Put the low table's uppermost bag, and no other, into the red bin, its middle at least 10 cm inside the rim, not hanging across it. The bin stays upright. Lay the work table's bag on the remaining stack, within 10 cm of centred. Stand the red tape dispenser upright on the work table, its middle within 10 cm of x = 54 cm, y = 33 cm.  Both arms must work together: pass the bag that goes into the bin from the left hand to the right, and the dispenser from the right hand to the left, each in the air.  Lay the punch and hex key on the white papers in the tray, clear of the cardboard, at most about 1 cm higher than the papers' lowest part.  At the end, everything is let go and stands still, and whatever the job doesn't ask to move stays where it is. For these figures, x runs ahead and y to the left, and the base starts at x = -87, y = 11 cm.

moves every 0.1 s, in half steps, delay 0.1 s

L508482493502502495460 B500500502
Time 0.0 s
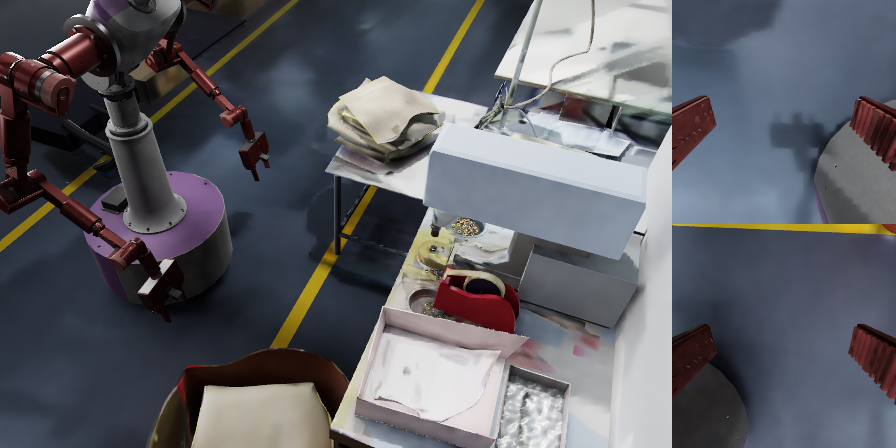C543 R363873536521598493467500406092e269758564 L417873724519598490465497406092e331750763 E500542

R503500497 L509468494506502489460
R503500497 L520436479508504477478
L527408466511506468492
L530396460512508465500
L531394458514508464500
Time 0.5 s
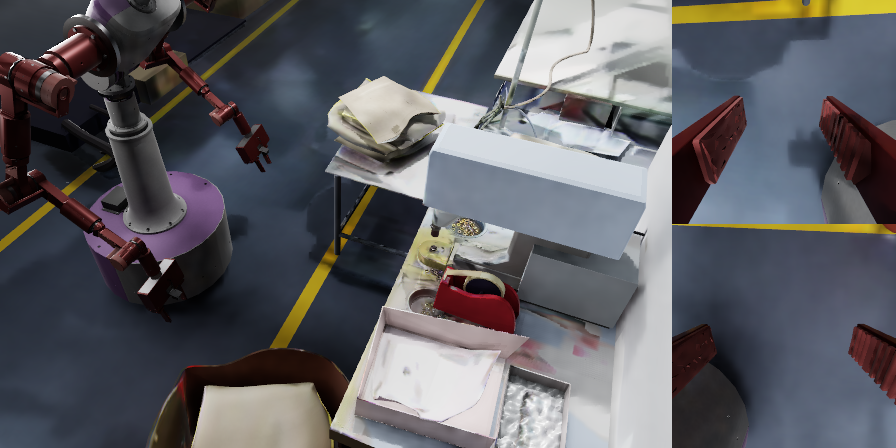C543 R363873537521598493467500406092e269758564 L425856717538592495462511408049e322746756 E500542

L535396458516506464500e463472476
L538398455515506466500e481482497
L552402458521510466500
L563410458526508466500
L577418455530506471500e552544490
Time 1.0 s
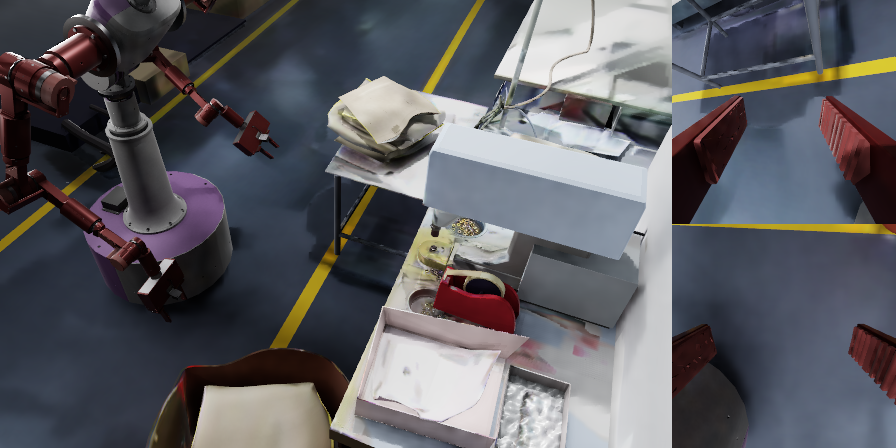C543 R363873537521598493467500406092e269758564 L438827704567574505465538414049e315742747 E500542

L586426456535506474500e582562500
L600434459537506473500
L606444463540504476500
L612454463541502480500e623562458
L615462464543500483500e643558464
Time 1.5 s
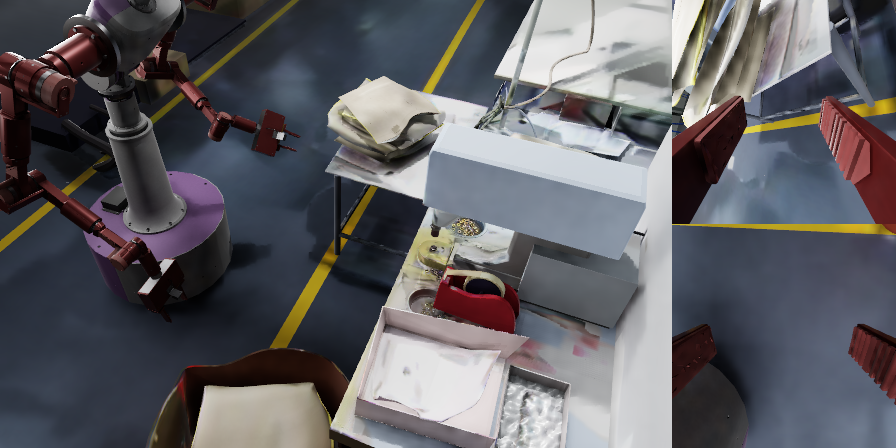C543 R363873537521598493467500406092e269758564 L463809691583551522474571434049e336756737 E500542

L620464466545500483500
L623466469545498483500
L621470468545498484500
L622470465545498484500e656502450
L613474471542498486500e652490456
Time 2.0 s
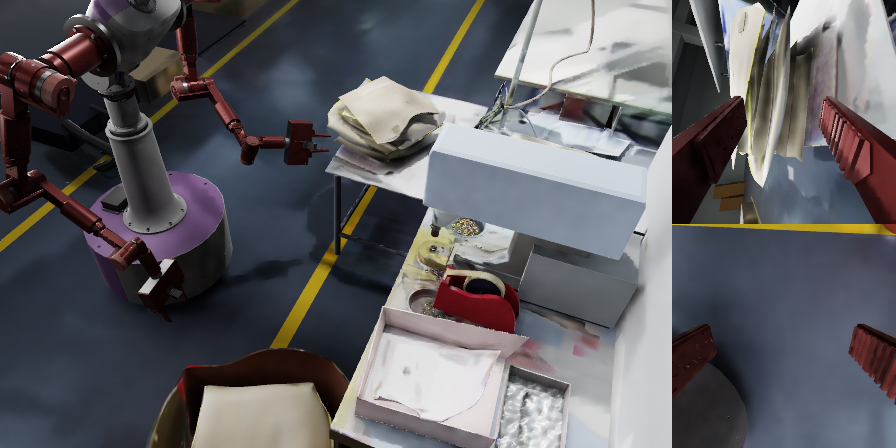C543 R363873537521598493467500406092e269758564 L495801680589525539486594470049e371764722 E500542

L608472475540498487500
L574480486529498491500
L544488491517500493500
L518498502507500497500
L504502509
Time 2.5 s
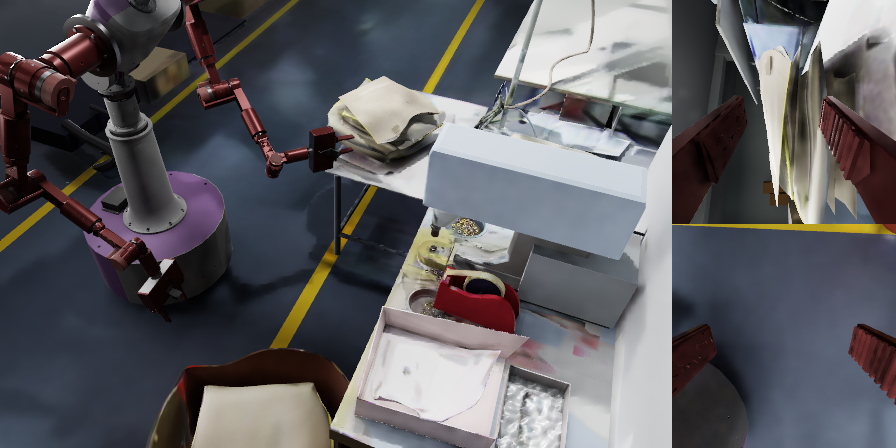C543 R363873537521598493467500406092e269758564 L515796674590507544494600496049e397760711 E500542

L499504509
L499504509
L497504510
L498502505
hold
Le510498505
Le510498503
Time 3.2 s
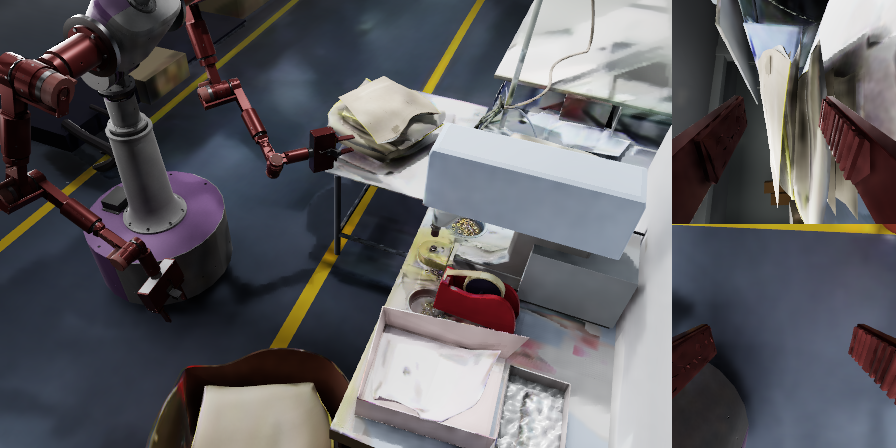C543 R363873537521598493467500406092e269758564 L514797674590507544494600497049e397760711 E500542

hold
hold
hold
hold
hold
